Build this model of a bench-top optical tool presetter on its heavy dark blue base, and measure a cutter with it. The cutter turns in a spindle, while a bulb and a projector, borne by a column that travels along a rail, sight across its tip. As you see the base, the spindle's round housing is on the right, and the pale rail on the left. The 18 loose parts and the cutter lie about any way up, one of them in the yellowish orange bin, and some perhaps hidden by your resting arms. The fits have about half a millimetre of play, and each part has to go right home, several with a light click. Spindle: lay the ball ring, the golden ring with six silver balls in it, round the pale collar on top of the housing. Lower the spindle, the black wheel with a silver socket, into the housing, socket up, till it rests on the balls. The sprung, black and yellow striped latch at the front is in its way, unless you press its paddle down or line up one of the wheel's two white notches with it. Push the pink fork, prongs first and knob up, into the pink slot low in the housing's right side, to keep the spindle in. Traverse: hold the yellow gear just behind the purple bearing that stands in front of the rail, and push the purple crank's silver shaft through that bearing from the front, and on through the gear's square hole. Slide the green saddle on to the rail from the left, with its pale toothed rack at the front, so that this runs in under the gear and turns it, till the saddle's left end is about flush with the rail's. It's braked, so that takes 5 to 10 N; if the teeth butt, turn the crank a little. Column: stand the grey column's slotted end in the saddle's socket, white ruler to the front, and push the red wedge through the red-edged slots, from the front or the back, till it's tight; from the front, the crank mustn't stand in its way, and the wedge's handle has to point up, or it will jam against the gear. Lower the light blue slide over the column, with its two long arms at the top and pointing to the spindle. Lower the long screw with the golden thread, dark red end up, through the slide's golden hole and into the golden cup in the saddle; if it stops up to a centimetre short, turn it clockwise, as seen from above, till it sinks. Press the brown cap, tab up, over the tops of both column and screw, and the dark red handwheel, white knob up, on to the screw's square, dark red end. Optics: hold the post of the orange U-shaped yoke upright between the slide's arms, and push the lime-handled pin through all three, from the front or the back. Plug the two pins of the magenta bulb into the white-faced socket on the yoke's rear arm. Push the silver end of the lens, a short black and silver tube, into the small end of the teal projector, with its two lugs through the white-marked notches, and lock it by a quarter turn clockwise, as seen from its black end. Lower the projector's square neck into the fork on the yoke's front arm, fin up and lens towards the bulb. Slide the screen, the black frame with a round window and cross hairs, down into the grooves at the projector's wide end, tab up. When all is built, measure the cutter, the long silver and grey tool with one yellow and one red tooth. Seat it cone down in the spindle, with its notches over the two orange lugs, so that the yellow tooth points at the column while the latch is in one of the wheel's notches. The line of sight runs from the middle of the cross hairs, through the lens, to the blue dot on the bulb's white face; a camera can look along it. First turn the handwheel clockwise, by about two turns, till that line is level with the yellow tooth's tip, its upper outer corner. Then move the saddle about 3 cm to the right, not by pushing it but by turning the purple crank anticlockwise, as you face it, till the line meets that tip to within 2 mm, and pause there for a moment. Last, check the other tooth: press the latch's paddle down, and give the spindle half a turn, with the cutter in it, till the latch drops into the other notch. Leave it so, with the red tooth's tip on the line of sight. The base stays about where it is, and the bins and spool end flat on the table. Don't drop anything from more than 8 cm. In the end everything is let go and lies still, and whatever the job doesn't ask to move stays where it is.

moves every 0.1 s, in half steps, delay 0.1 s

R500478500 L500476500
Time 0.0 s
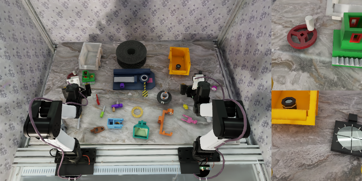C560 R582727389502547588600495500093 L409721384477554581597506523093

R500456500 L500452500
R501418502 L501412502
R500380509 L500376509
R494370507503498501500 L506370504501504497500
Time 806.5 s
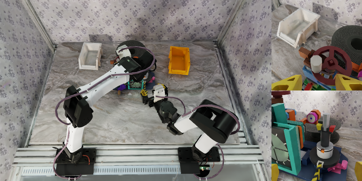C560 R518704374464503593593495536079 L476675390459555573586498551032

L503508501
L503508501
L503506501
hold
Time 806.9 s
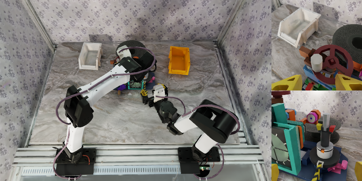C560 R518704374464503593593495536079 L476676390458555572586499551032

hold
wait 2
R494512496502496486494 L488488479500500496500
R490526492504492470494 L476478458498502495500
R485538487506490455490 L464488440495510489500
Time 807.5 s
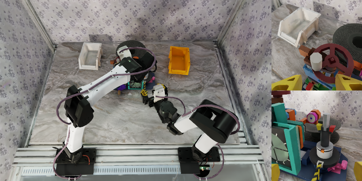C560 R518705374464504593592489537072 L475678388458556571587502550032

R482546484507486448493 L452492429491516480500
R477550479506486445489 L456500432490522469500
R477550479507484444492 L475510445491526460500
R477550479507484442489 L486532456487530457500
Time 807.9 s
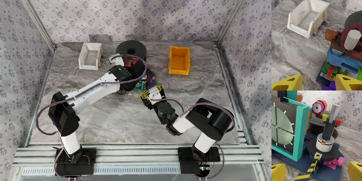C560 R516709373460509591586470540061 L466679376465562570590501544032

R480554480507486442493 L496548462485534456500
R479554479506486440490 L499556470484536455500
R480554480506486440493 L502556475486538454500
R482550484507488442489 L512558483487540451500
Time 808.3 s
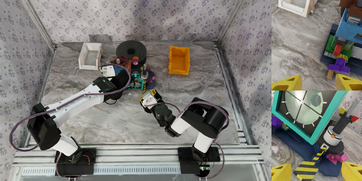C560 R514715370457517589572447545048 L460691369483574565594494532032

R483548488507490444492 L521562488487542451500
R487534491507492457500 L530538497494536457500
R492520497505496472500 L537538503496536458500
R496510500503500483500 L539540509497538455500
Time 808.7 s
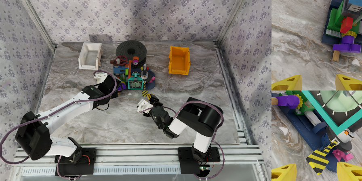C560 R512720369456524587557433547041 L458704366501583556596485522032

R496506502501500488500 L533534509499534459500
R496506500500502491500 L537536514499534459500
R496506500499502494500 L546532519501536458500
R496504500 L543536522501534460500
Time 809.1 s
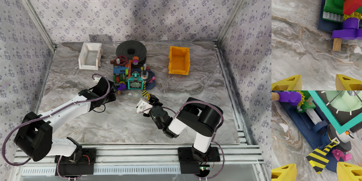C560 R511720369457524587555430547041 L458715366516586549596474514032

R500504500 L544538524502530466500
R503504501 L546528528504526470500
L545514530507522473500
L537502529511518475500
